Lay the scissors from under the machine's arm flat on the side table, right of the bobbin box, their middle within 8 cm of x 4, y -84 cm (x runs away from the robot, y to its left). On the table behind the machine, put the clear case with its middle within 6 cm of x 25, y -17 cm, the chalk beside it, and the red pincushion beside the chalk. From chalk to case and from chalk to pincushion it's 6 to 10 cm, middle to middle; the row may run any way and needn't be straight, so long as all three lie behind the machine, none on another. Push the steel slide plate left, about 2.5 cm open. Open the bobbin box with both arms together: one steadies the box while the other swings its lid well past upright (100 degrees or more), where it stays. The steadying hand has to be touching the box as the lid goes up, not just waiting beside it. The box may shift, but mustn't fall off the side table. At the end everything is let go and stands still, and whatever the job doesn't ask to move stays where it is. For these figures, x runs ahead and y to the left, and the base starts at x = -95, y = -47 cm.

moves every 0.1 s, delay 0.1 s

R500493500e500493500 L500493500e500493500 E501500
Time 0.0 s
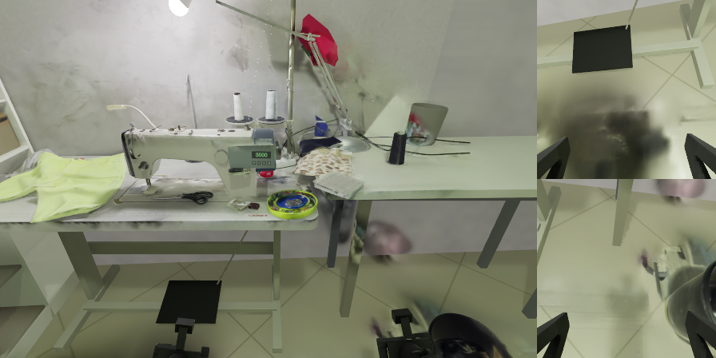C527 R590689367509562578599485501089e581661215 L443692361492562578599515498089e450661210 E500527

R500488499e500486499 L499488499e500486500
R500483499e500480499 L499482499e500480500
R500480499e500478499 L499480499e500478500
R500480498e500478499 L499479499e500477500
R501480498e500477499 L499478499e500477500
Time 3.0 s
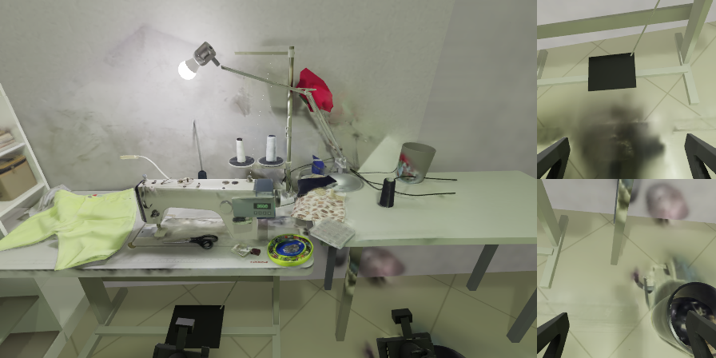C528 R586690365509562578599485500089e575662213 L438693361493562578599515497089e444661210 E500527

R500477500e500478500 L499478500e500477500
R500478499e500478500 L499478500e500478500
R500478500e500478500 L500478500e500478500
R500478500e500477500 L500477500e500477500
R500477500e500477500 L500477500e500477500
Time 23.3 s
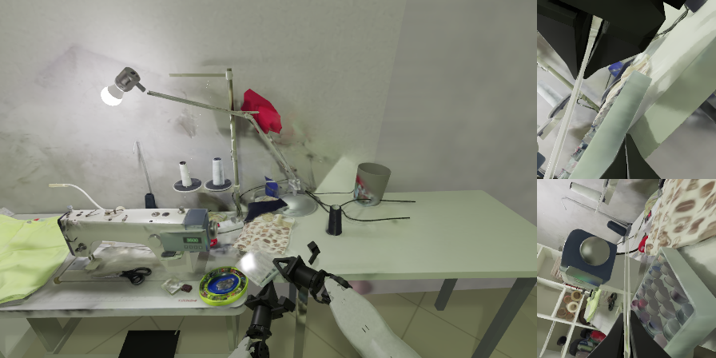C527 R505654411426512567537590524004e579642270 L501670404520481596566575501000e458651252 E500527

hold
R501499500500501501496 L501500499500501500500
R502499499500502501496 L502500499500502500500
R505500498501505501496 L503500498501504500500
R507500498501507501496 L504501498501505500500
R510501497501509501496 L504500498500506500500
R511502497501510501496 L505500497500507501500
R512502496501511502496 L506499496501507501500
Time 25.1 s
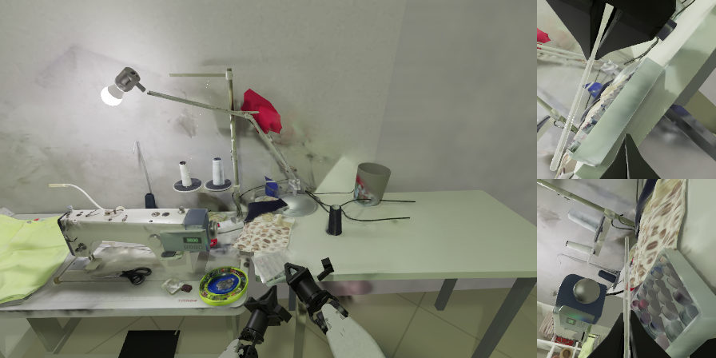C527 R515655407454505589538592514004e573650255 L505672400540481590565575487000e451651252 E500527

R502499500 L504495501
R502499501 L502497501
R502499501 L501498500
R502499501 L501498500
R502499501
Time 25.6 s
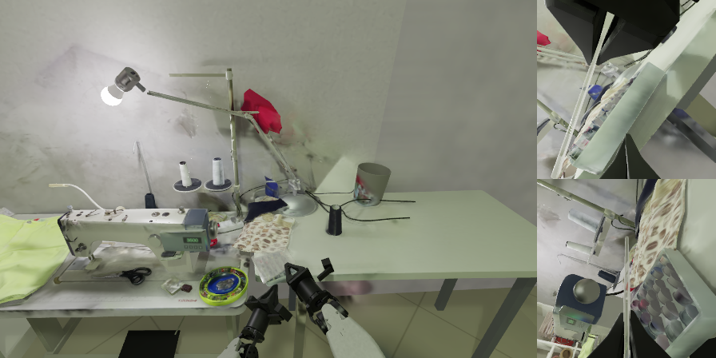C527 R515655407454505589538592514004e573650255 L506671400541481589565575486000e451651253 E500527

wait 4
L499499501
L498500503
L496499505
L495498507
R499498500500500500514 L495497506
R499498499500500500505 L496498505
R498495499500499500511 L498498503
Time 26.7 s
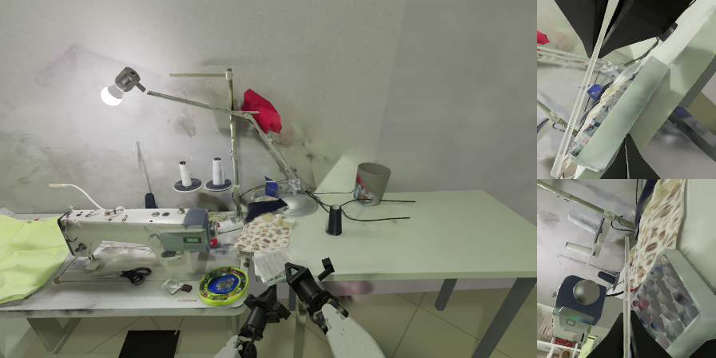C527 R515655407455505589538592514008e573650255 L505672402542481589564575486000e451650254 E500527

R497493499500499500505 L498497502
R496491498500499500515 L499496501
R495492498500499500511 L499496500
R496492498500499500513 L499497500
R496495498500499500507 L498497500
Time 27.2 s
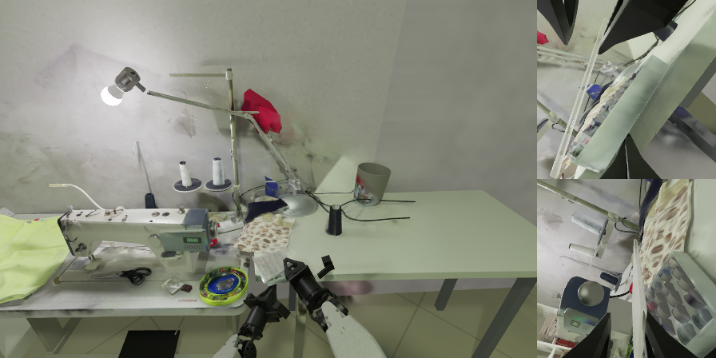C527 R515652407455505589538591514025e573650255 L505672403542481589564575486000e451650255 E500527

R496497499 L498497500
R497499499 L498498500
R497499499 L498498500
R498500498
R498500498
R498499499
R498498500
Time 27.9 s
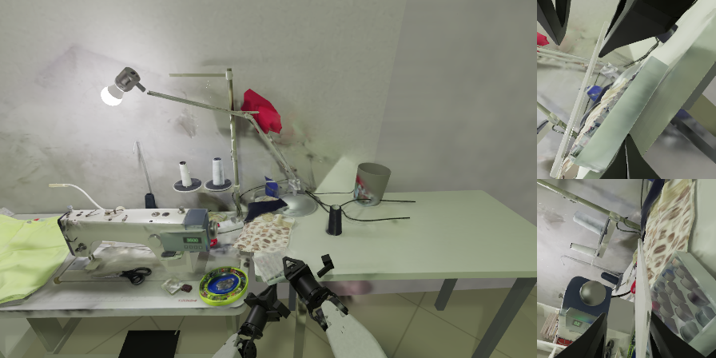C527 R514651407454505589538591515030e574650255 L505671403542481589564575486000e451650255 E500527

R499499500
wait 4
R496497499502500496500
R492496498503499491500 L499498501
R483492496507498483500 L499497501
R480488497510497477500 L500497500
R481481497511497475495
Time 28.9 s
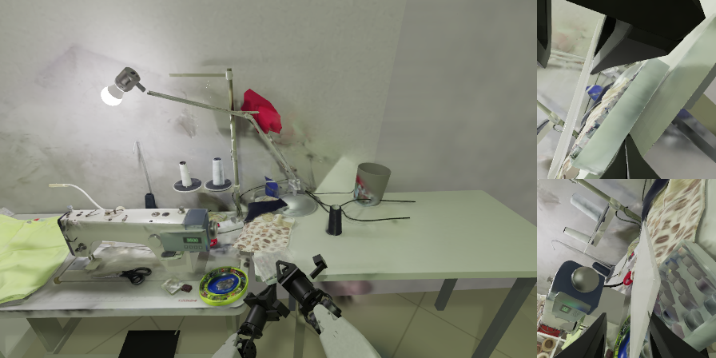C527 R508652405453508588552583520030e575650256 L505670403542481589564575486000e451650255 E500527

R483479497511497474495
R483481495510498473495
R482485494510498473500
R480488493509498473500
R479491493509498473500
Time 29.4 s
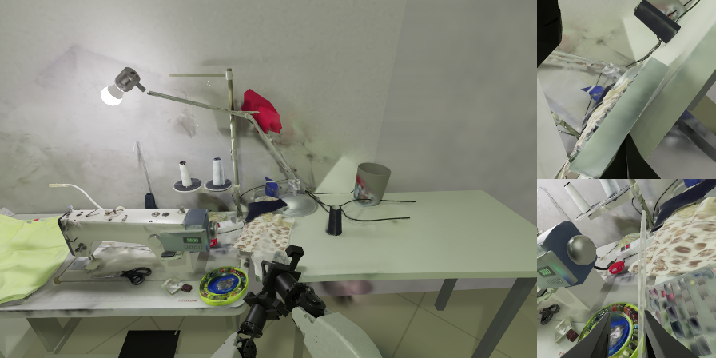C527 R497647401455516588582545534025e581646262 L504670403542481589564575486000e451650255 E500527

R479495494508499475500
R480497494507499478500
R484499495505500484500
R487499496504500489500
R493499499502500495500
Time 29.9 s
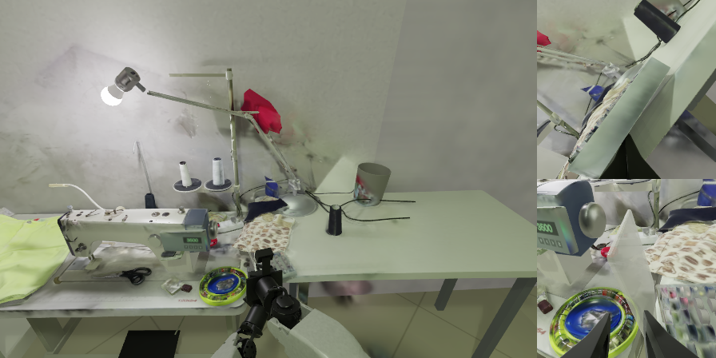C527 R487647397461523589592507539025e583643268 L504670403542481589564575486000e451650255 E500527

R496497501
R498497501
R500498501
R500498501
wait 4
R503499492 L500505500
R506499485 L500510500
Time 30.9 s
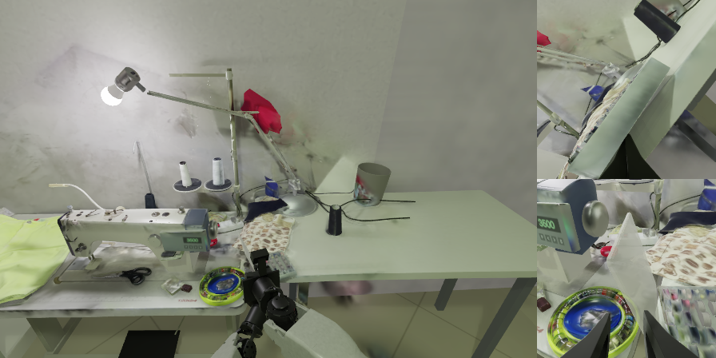C527 R486647396461523589592504539025e583643268 L504670403542481589564575486000e451650255 E500527

R512499473 L496513494
R520506465 L495510488
R531511457 L486508468
R538511453498500498500 L477512451498500500500
R544520450495500496500 L468520445491499497500
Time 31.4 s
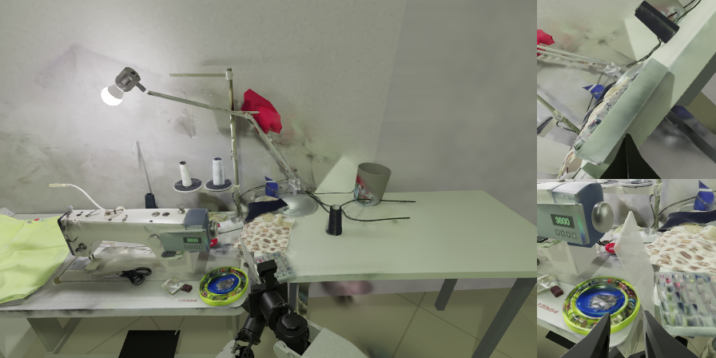C527 R492645382460522589592505540025e592646259 L502671397542479588565574487000e449651250 E500527

R531518468495501497500 L472521459489499497500
R531522467494501496500 L473514462488498494500
R517514478496500498500 L483505474491499495500
R526514470495500498509 L479501470488498491500
R522517480495500497509 L484507477489499495500
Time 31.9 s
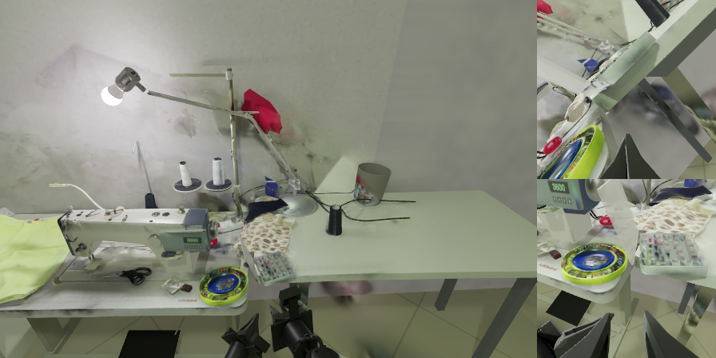C527 R505652367462530587592504539026e607646246 L491678378539491592572565476000e438655228 E500527

R529523468493500496506 L475507468486497492500
R520517478495500497500 L482511476488498495500
R526519468494500497506 L478507465485498490500
R536528460492500495506 L470513458479497488500
R544532450490500494509 L463509449476496485500
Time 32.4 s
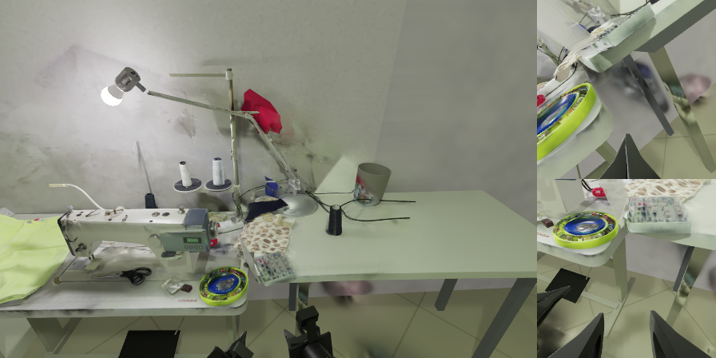C527 R516660355463539584592503539036e617644236 L482681366536508593581546464000e432655213 E500527

R548538447489500493506 L461516445475497486500
R544535449490500494508 L466517445475498486500
R541530453491500494505 L467514448476497487500
R530522465493500496505 L477508461482498491500
R521515476495500497500 L485506473488499494500
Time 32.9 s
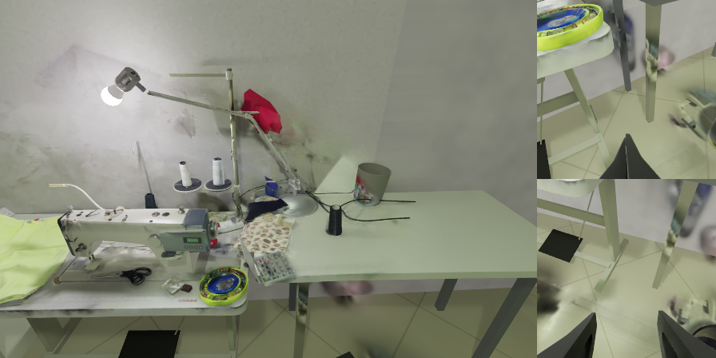C527 R535675333467555577592501539047e634636220 L464685343536536586591508459000e423650192 E500527

R510506488 L494505486494500497500
R504500495 L498501494
R502499498
R502499499
R502499499
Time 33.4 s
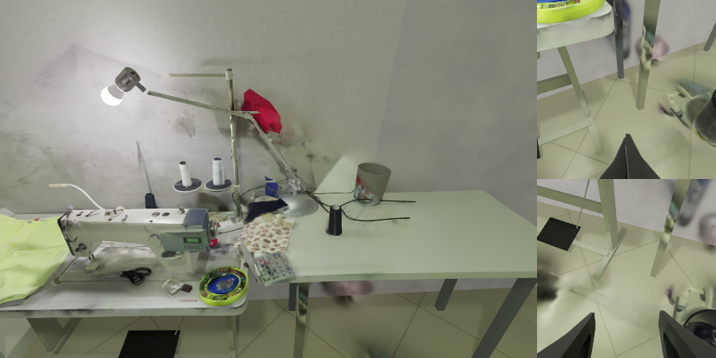C527 R539678329468558575592501539048e638634217 L461687338538541583591501458000e421648188 E500527

R502499499
hold
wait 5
R500493500e499493499 L500492501e500492500
R499486499e499486499 L500486501e500485500
R499480500e499480500 L500480501e500480500
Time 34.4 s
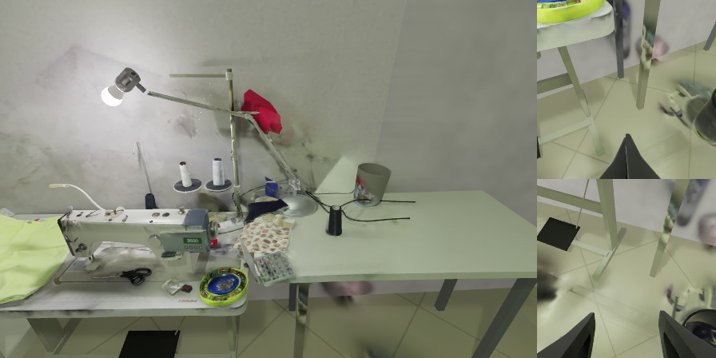C527 R539677329468558575592501538048e638633217 L461686338538541583591501458000e421647187 E500527

R499478500e500478500 L500477501e500478500
R499477500e499478500 L501476501e500478500
R499477500e499478500 L501476501e500478500
R499478500e499478500 L500477501e500478500
R499478500e499478500 L500477501e500478500
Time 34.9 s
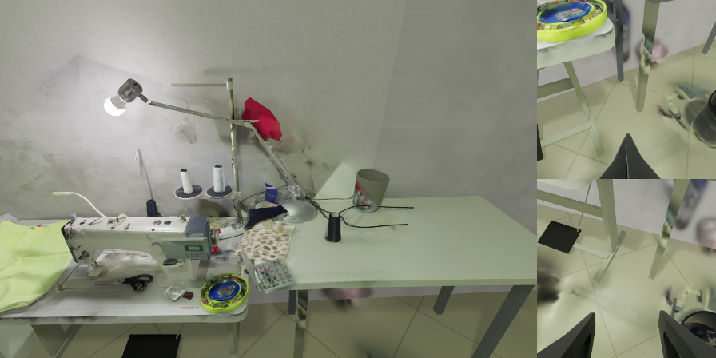C527 R538676330469558575593501538048e637632217 L460686339538541583591501458000e420647189 E500527

R499477500e499478500 L500477501e500477500
R499477500e499478500 L500476501e500477500
R499478500e499478500 L500476501e500477500
R499478500e499478500 L501477501e500478500
R499478499e499478500 L501477501e500478500
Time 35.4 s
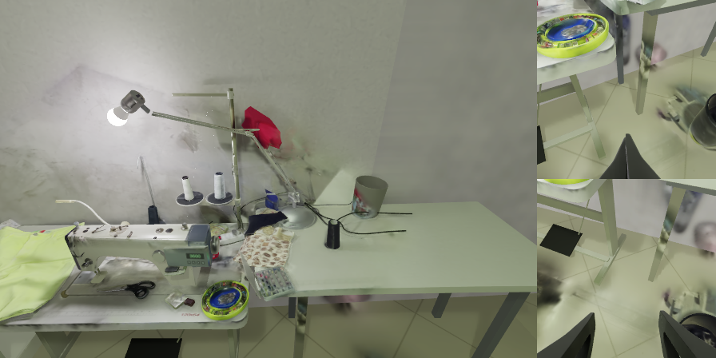C527 R539676329467558575592501539048e639632218 L460686337537541584591501460000e423647186 E500527

R499478499e499478500 L501476501e500478500
R499478500e499478500 L500476500e500477500
R499478500e499478500 L500477500e500477500
R499478500e499478500 L500477501e500477500
R498478499e499478500 L500477501e500478500
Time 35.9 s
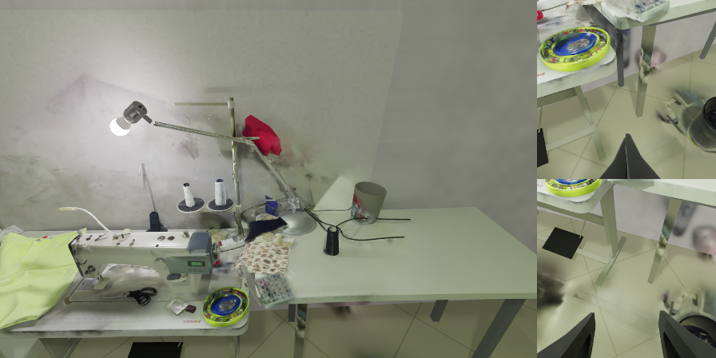C528 R540681327467558575592501539048e640637216 L461690335537541584591501460000e423652185 E500527

R499478500e499478500 L500477501e500478500
R499478500e500478500 L500477501e500478500
R499478500e500477500 L501477500e500477500
R499478500e500477500 L500477500e500477500
R500477500e500477500 L500477500e500477500
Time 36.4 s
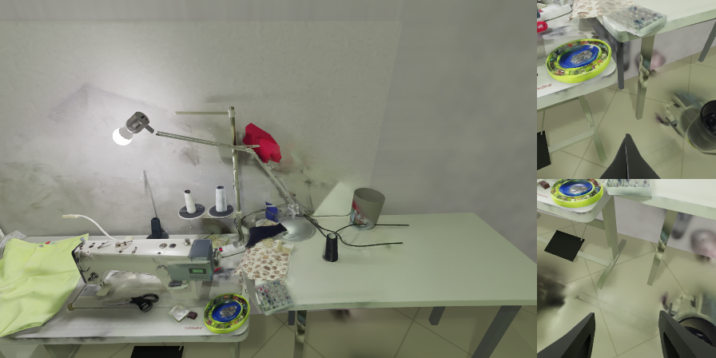C526 R539673332468558575592501539048e640629221 L461683340537541583591501459000e423644189 E500527

R500477500e500478500 L500477501e500478500
R499478500e500478500 L500477501e500478500
R499478500e499478500 L500477500e500478500
R499477500e499478500 L500477500e500477500
R499478500e500477500 L500477500e500477500
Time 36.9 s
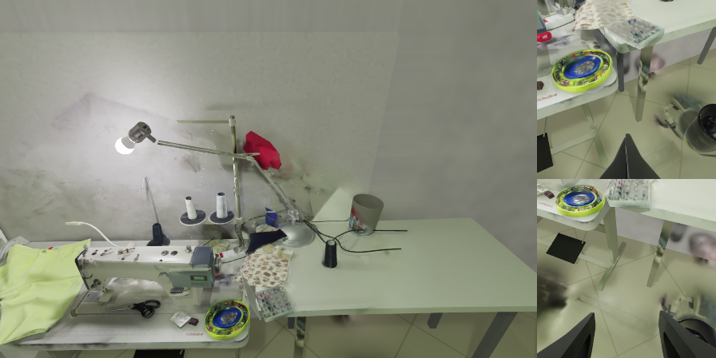C527 R539675333468558575592501539048e638631222 L460684342537541583591501459000e421645192 E500527

R499478500e500477500 L500477500e500477500
R499478500e500478500 L501477500e500478500
R499477500e500478500 L500477500e500478500
R500477500e500478500 L500478500e500478500
R500477500e500477500 L500478500e500477500
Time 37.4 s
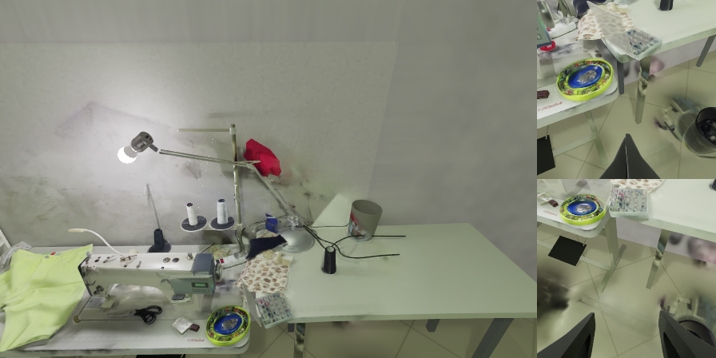C526 R541676331469558576593501537048e638632218 L462685340538541583591501458000e421647191 E500527

R499478500e500477500 L500478500e500477500
R499477500e499477500 L500477500e500477500
R500477500e500477500 L501477500e500477500
R500478500e500478500 L501477500e500478500
R500478500e500478500 L500477500e500478500
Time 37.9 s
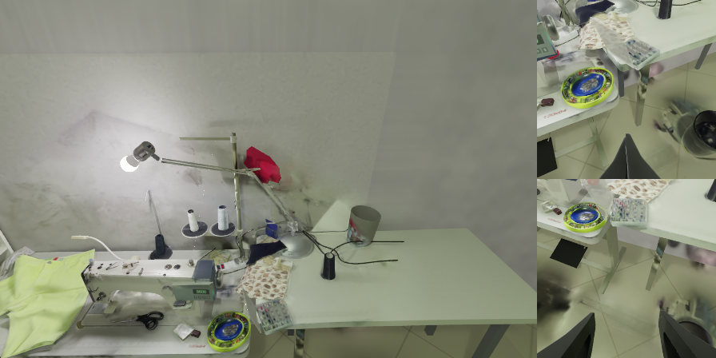C526 R540675328468558575592501538048e639631216 L462685337538541583591501458000e422646186 E500527

R500478500e500478500 L500478500e500478500
R499478500e500477500 L500477500e500477500
R499481500e499481500 L500481500e500481500
R500488501e500488500 L500488500e500488500
R500495500e500494500 L500495500e501494500
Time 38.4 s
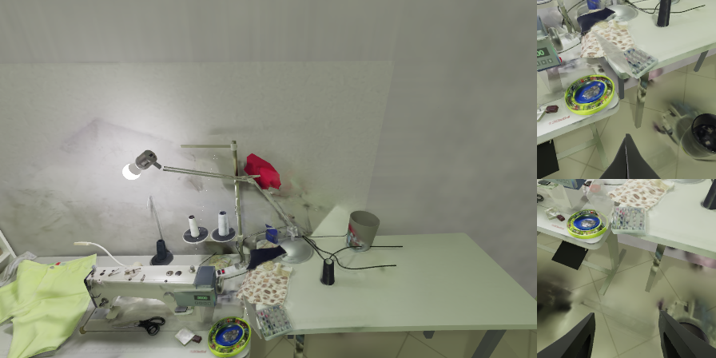C527 R540678328469558575592501538048e638635216 L462687338538541583591501458000e421649187 E500528

Re499496499 Le501496500
Re499497499 Le501496500
Re499497499 Le501497500
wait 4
E501668
E501668
E501627
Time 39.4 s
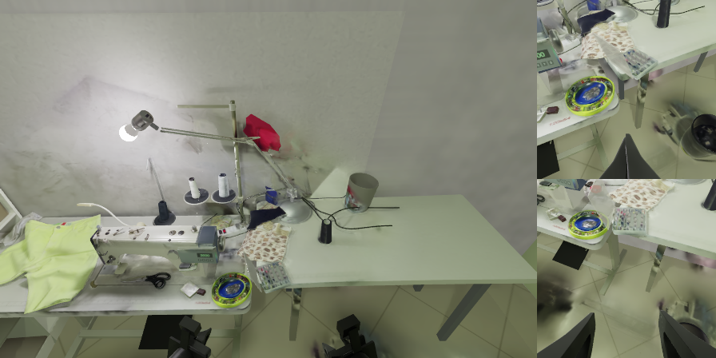C535 R537676325468558575592501538048e636633212 L459685334538541583591501458000e418647184 E500537

E501553
E500509
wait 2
B504502501
B508506502
B511510503
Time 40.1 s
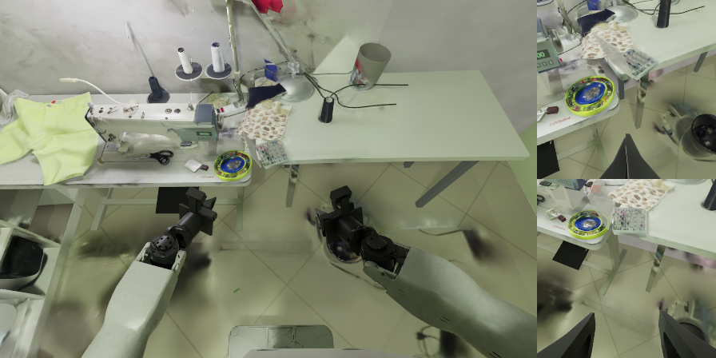C561 R540670324468558575592501539048e640626213 L462679333537541583591501459000e423641182 E500560

B513513503
B514515503
B514515504
B514515504
B514515504
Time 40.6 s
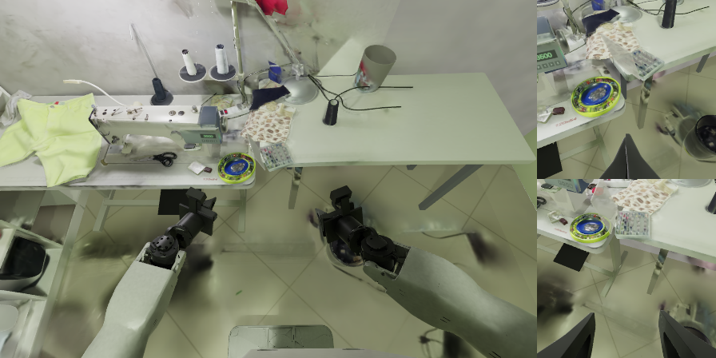C560 R541671329468558575592501539048e640627217 L463680338538541583591501458000e423642188 E500560

B514515504
B514515504
B514515504
B514516504
B514516504
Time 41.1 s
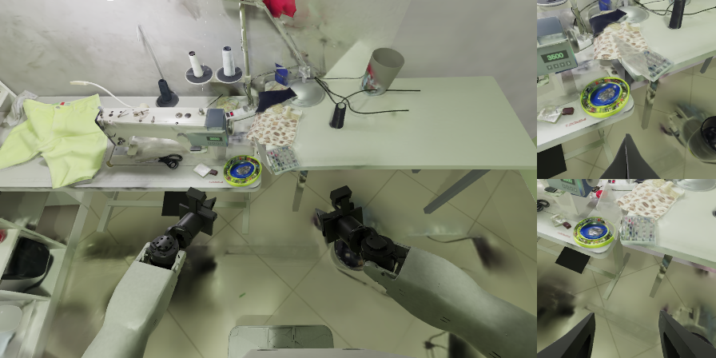C560 R538667327467558575592501540048e639623216 L460676335537541584591501459000e422638185 E500560

B514516504
B514515504
B515515504
B515515504
B514515504
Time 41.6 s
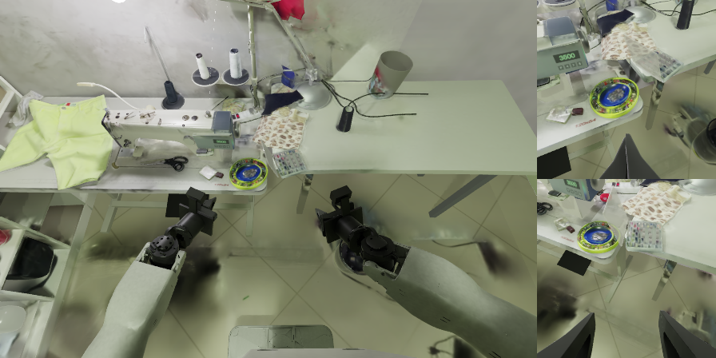C560 R541670326468558575592501539048e641627214 L463679334537541583591501459000e424641184 E500560

B514515504
B514515504
B514515504
B514516504
B514516504
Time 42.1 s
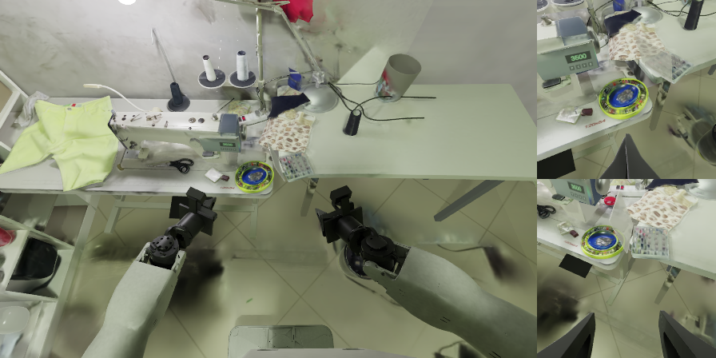C560 R536670326468558575592501539048e636627214 L458679335538541583591501458000e419641185 E500560

B514516504
B514515504
B514515504
B514515504
B514515504
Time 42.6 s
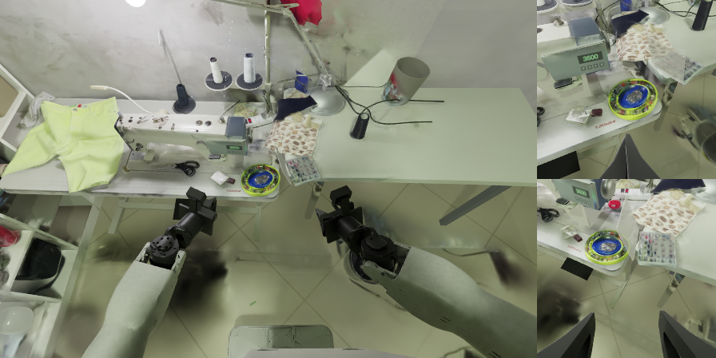C560 R538668326468558575592501539048e638625215 L460677335537541583591501459000e421639184 E500560

B515515504
B515515504
B515515504
B514516504
B514516504
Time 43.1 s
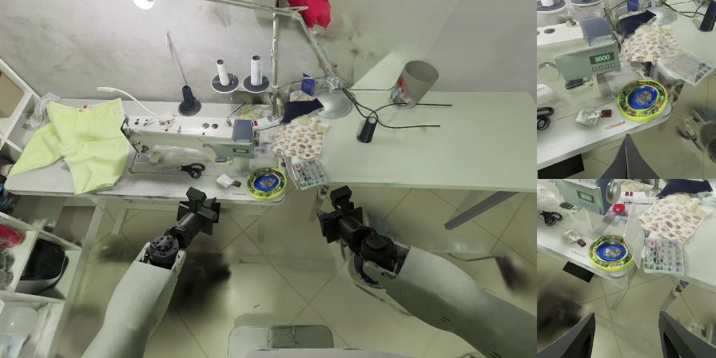C560 R542668332467558575592501540048e642624221 L464677340536541584591501460000e426639189 E500560

B514516504
B514515504
B514515504
B514515504
B514515504
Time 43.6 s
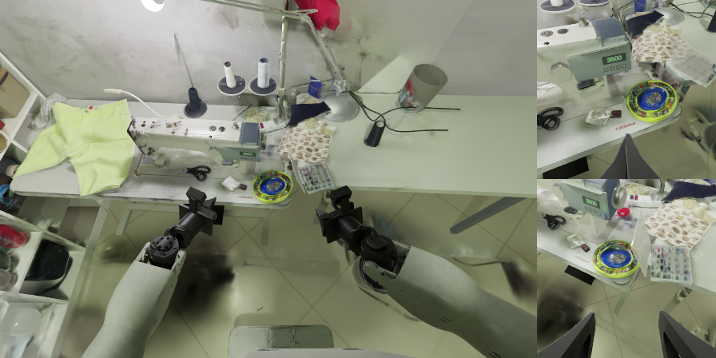C560 R538668326467558575592501539048e639625215 L461678334537541583591501459000e422640184 E500560

B514515504
B514515504
B514515504
B514515504
B515515504
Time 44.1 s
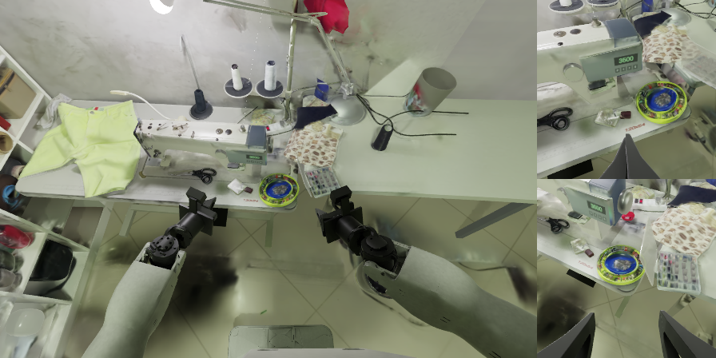C560 R538671324468558575592501539048e638627212 L460680332537541583591501459000e421642182 E500560

B515516504
B515516504
B514516504
B514515504
B514515504
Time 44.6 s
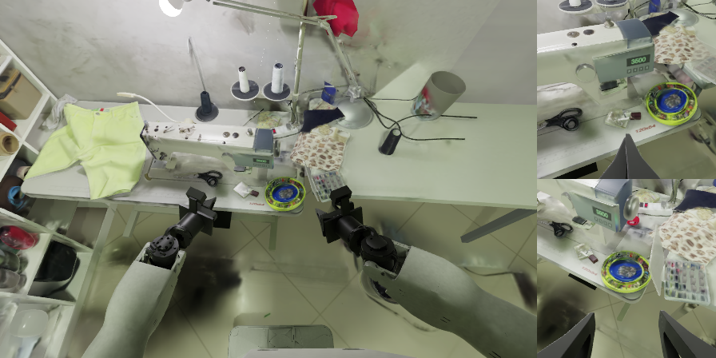C560 R531670327468558575592501539048e631626216 L453679336537541583591501459000e414641186 E500560

B514515504
B514515504
B514515504
B514515504
B514515504
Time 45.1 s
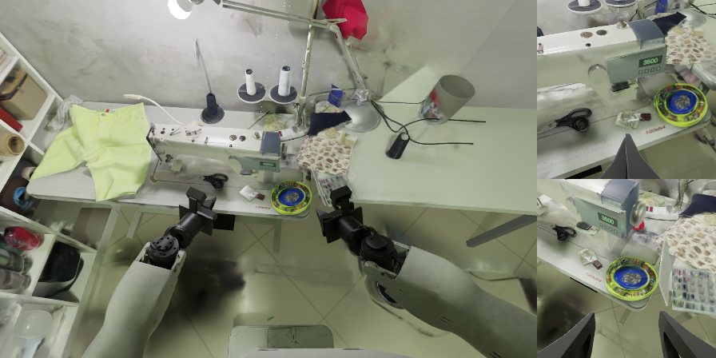C560 R539668327468558575592501539048e638624215 L461677336538541583591501458000e421639186 E500560

B515515504
B515515504
B515515504
B514516504
B514516504
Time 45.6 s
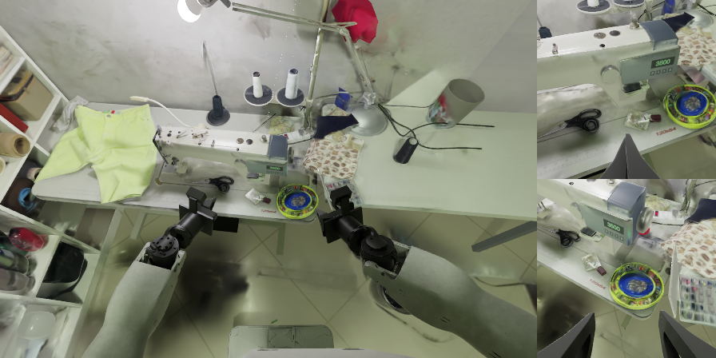C560 R541671327468558575592501538048e640627215 L464680336538541583591501458000e423642186 E500560

B514516504
B514515504
B514515504
B514515504
B514515504
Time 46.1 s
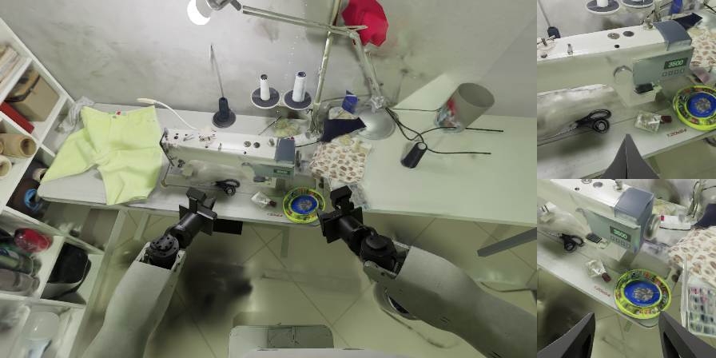C560 R537673328467558575592501540048e638630218 L459682335536541584592501460000e422644184 E500560

B514515504
B515515504
B515515504
B515515504
B514515504
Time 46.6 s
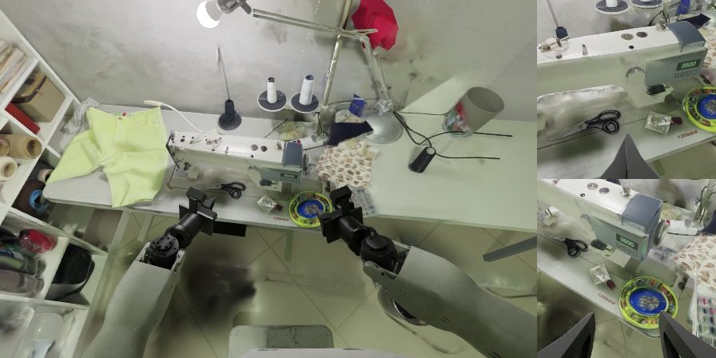C560 R537670326468558575592501538048e636626213 L459679335538541583591501458000e419641185 E500560

B514515504
B514515503
B514515504
B514515504
B514515504
